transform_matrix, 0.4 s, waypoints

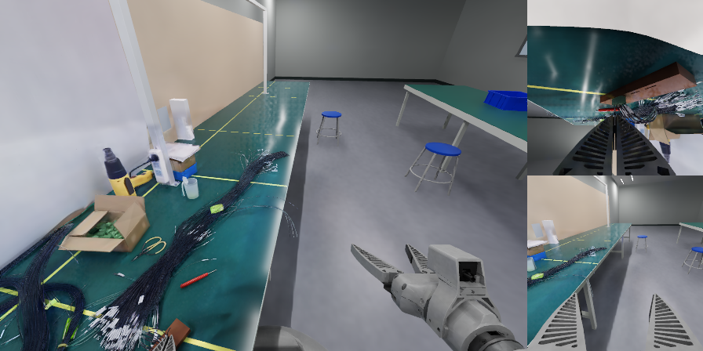R 215 -252 227, 93 1 -37, 0 -100 -3, 119. L 97 245 59, 89 10 -45, -11 99 -1, 2. Base. Camera -116 25 639, 85 0 -53, -1 -100 -1
right matrix: 0.367 0.001 0.930 0.215 -0.029 -1.000 0.013 -0.252 0.930 -0.031 -0.367 0.227; gripper: 0.119
left matrix: -0.445 -0.111 0.888 0.097 -0.056 0.994 0.096 0.245 -0.894 -0.007 -0.449 0.059; gripper: 0.002
base: 0.000 0.000 0.000

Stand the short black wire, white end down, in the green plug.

right matrix: 0.369 0.001 0.930 0.215 -0.029 -1.000 0.012 -0.252 0.929 -0.031 -0.368 0.227
left matrix: -0.440 -0.107 0.891 0.097 -0.051 0.994 0.095 0.246 -0.896 -0.004 -0.443 0.053; gripper: 0.000
base: -0.001 0.000 0.000
